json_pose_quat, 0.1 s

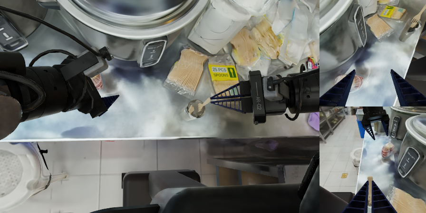R 261 -10 231, -1 90 -43, 100 2 1, 9. L 309 248 197, 35 -62 -70, -87 -49 -1, 77. Camera 148 201 722, 19 -15 -97, -2 -99 15
{"right": {"position": [0.261, -0.010, 0.231], "rotation": [0.378, -0.591, -0.604, -0.378], "gripper": 0.009}, "left": {"position": [0.309, 0.248, 0.197], "rotation": [0.191, 0.794, -0.470, 0.335], "gripper": 0.077}}

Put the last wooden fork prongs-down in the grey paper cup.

{"right": {"position": [0.261, -0.012, 0.193], "rotation": [0.381, -0.590, -0.607, -0.372], "gripper": 0.000}, "left": {"rotation": [0.190, 0.794, -0.470, 0.335], "gripper": 0.078}}
